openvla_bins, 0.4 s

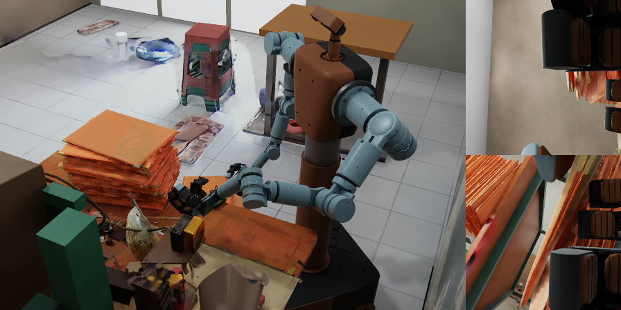R -32 132 2472, -55 -2 -83, 26 -95 -15, 21, tips -72 -75 107, -74 -111 111, -46 -107 101, -14 -81 62, 5 -92 53. L -175 107 1639, -70 -71 -7, -34 25 91, 61, tips -75 72 110, -84 143 115, -60 155 114, -12 83 62, 8 92 53. Camera 1221, 0 -83 -56

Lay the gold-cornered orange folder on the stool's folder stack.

128 128 127 128 128 128 0 129 129 128 128 129 128 128 129 127 128 128 128 128 128 128 116 117 130 79 136 153 97 128 129 127 129 125 128 129 125 128 128 128 128 128 128 128
